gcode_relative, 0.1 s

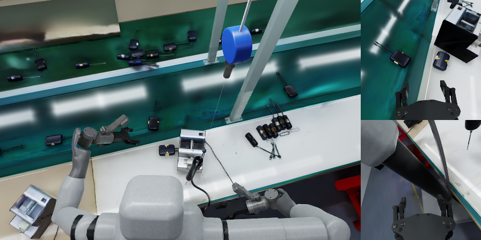R 102 -243 94, -23 90 -38, 83 -3 -56, 72. L 454 182 151, 36 -66 -66, -82 -56 12, 72. Camera -35 -43 1296, 46 0 -89, 4 -100 2

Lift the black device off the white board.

T2 G91 G1 X-1.4 Y-19.4 Z-9.7 A2.0 B0.3 C-3.7 S72.4
